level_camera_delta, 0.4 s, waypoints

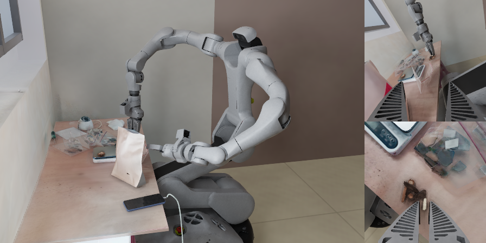R -273 815 1988, -5 100 -6, -80 0 60, 22. L -106 716 1580, -54 32 78, 81 46 37, 103. Base. Camera 834, 0 34 94, 100 0 0

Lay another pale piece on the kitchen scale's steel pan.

R499500498500500500499 L500500500500500500501 B500500500
